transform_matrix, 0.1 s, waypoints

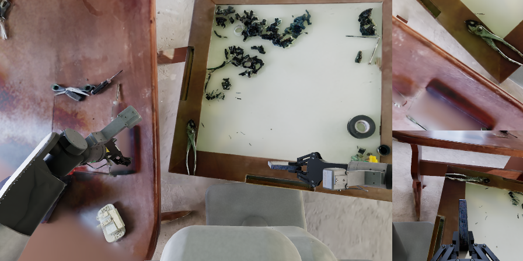R 223 -127 175, 19 85 -48, 98 -12 18, 12. L 306 374 197, 16 2 -99, -80 -59 -14, 70. Camera 156 -24 977, 23 19 -95, -4 -98 -21
right matrix: -0.094 0.977 0.193 0.223 0.507 -0.119 0.853 -0.127 0.857 0.178 -0.484 0.175; gripper: 0.012
left matrix: 0.581 -0.798 0.162 0.306 -0.810 -0.586 0.018 0.374 0.080 -0.142 -0.987 0.197; gripper: 0.070

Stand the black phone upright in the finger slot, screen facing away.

right matrix: -0.017 0.983 0.183 0.212 0.514 -0.149 0.845 -0.138 0.858 0.109 -0.503 0.173; gripper: 0.000
left matrix: 0.582 -0.797 0.162 0.306 -0.809 -0.587 0.019 0.375 0.080 -0.143 -0.987 0.198
